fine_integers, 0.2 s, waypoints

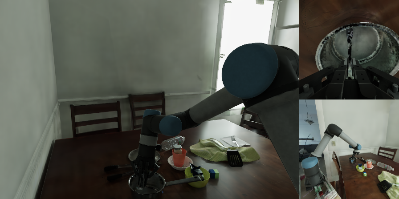R 640 35 79, -12 34 -93, -94 -34 0, 7. Camera 196 566 593, 60 -77 -22, -78 -62 2
64019,3483,7931,-23677,16657,4407,721

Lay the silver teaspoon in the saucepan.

64002,3346,7315,-23664,16680,4392,0
